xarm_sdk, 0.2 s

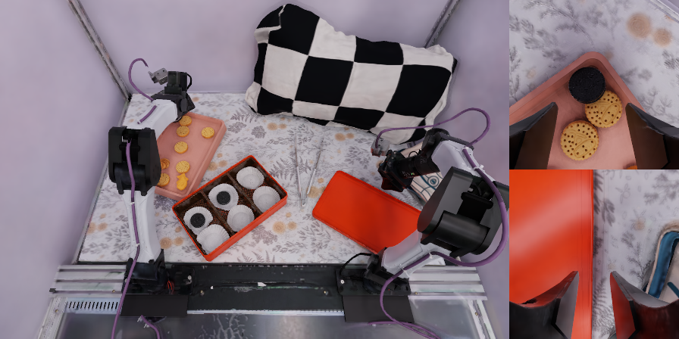R 291 -388 73, 28 42 -86, 84 -54 2, 34. L 582 321 93, 67 41 -62, 57 -82 6, 65. Camera -123 11 857, 51 2 -86, 1 -100 -2
right.set_servo_cartesian([290.5, -388.1, 73.1, 179.0, -30.2, 57.7])
right.set_gripper_position(325)
left.set_servo_cartesian([581.9, 321.5, 93.0, 174.2, -51.4, 39.1])
left.set_gripper_position(623)

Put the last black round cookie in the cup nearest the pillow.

right.set_servo_cartesian([290.4, -387.8, 73.1, 179.0, -30.2, 57.7])
right.set_gripper_position(320)
left.set_servo_cartesian([593.7, 336.1, 98.6, 171.1, -54.3, 44.5])
left.set_gripper_position(625)
